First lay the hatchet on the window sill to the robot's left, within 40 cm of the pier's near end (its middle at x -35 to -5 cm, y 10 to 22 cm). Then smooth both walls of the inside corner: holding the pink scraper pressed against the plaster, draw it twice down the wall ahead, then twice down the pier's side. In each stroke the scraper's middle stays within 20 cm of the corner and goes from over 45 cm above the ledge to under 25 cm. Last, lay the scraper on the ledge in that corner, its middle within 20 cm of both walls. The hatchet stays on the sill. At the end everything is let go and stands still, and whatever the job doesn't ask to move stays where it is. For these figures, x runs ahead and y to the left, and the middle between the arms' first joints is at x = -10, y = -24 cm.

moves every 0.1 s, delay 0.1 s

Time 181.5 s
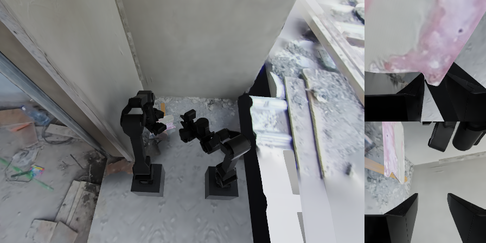C562 R495724366434533567494408539038 L459739356507591460569467436022

R473520461494486503500 L498491498497512497490
R478515478496491502500 L499496499498507499490
R480512490498495501500
R489506498
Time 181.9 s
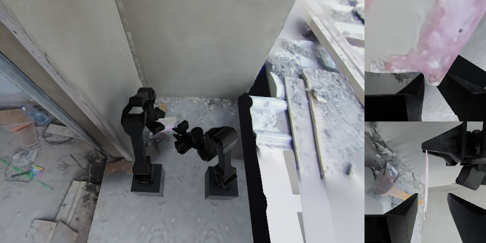C562 R485730355424534555492410544038 L458737356504590457561464429022

R496503499
hold
hold
hold
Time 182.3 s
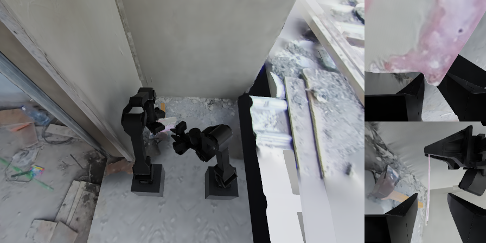C562 R484731355423534555492410543038 L458737356504590457561464429022

hold
R493503505500502501500
R485507510501503503500
R482508513502503503500
R482508513501502502500
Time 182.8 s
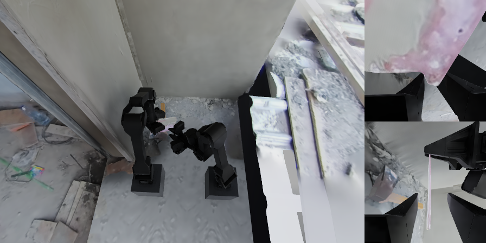C562 R479733358424531558495410542038 L458737356504590457561464429022

R484507511
R486506509
R490504507
R493503505
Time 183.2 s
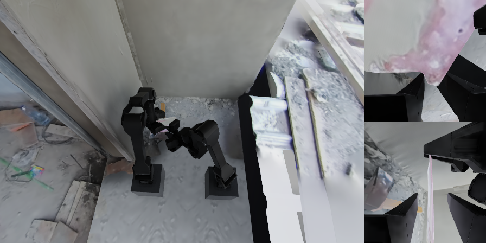C562 R474736362425531558496410543038 L458737356504590457561464429022

R496502502500500501461
R498501500500500501461
R500500500500500500477
hold
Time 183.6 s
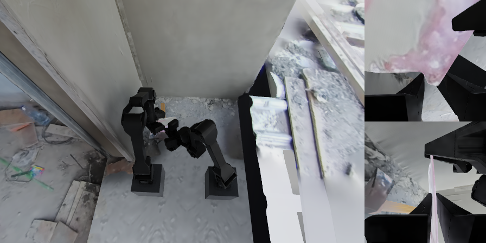C562 R473736363424531558496410543003 L458737356504590457561464429022

hold
hold
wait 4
L499500500500499500515
L499500500500500500515
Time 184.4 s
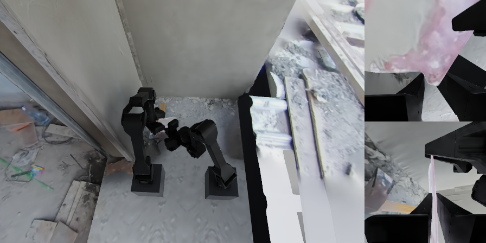C562 R473736363425531558496410543003 L458737356504590457561463430022

L500500500500500500514
hold
hold
hold
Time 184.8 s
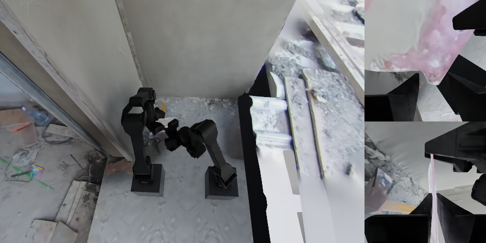C562 R473736363425531558496410543003 L458737356504590457561464430035

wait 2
L497494502
L495489504
L491481507
L489475508
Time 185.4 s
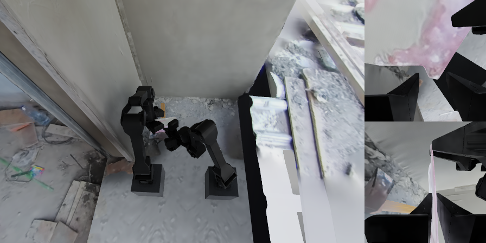C562 R473736363425531558496410543003 L456733357504590456561463430035

R511494495 L492471511
R523489491500501500497 L496471512
R536480501503506499497 L499477511502500500500
R542473513505510499497 L499481509503500500500
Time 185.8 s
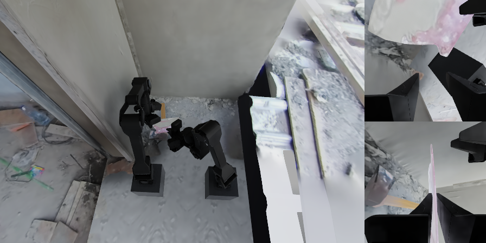C562 R481732361426530560498409542003 L454722362504590457561464430035

R540465530508513499497 L499490505
R535462541509514498497 L500496502
R530456547510514498497
R527453546510513497497
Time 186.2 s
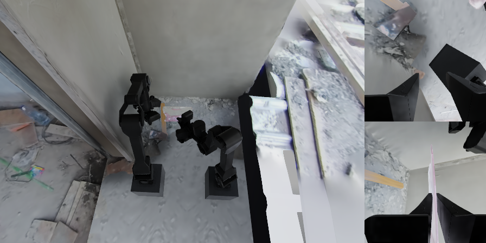C562 R496717376440523576502405531003 L454719363504591459561465429035

R525448541511512496497 L503511508504492504500
R524445537511511496497 L506522517507484508500
R524441531511511496497 L511537527511473512505
R524439526510510496497 L515546534514466513505
